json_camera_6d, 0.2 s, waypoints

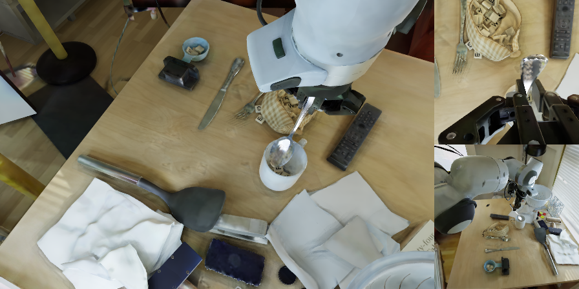R 150 -67 478, 16 21 96, 83 50 -25, 15. Camera 596, 0 -47 -88
{"arm": {"position": [0.150, -0.067, 0.478], "rotation": [0.537, -0.838, 0.097, 0.829, 0.503, -0.245], "gripper": 0.015}}

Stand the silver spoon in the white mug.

{"arm": {"position": [0.155, -0.039, 0.512], "rotation": [0.543, -0.833, 0.105, 0.823, 0.502, -0.266], "gripper": 0.000}}
